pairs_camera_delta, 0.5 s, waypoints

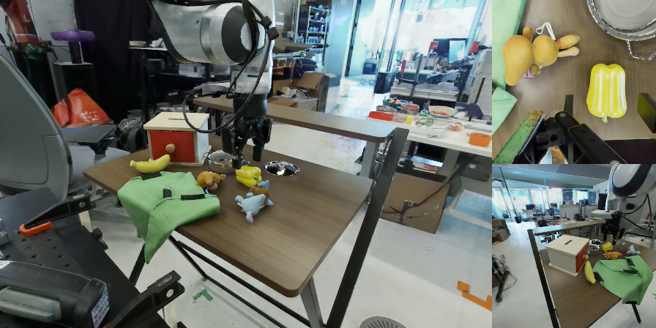R 2 -4 667, -4 92 38, 68 -25 69, 67. Camera 323, 3 -91 -40

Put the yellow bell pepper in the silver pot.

position x=+2 y=+22 z=+13 rotation rx=+0.7 ry=+0.5 rz=-0.3 grip=+1
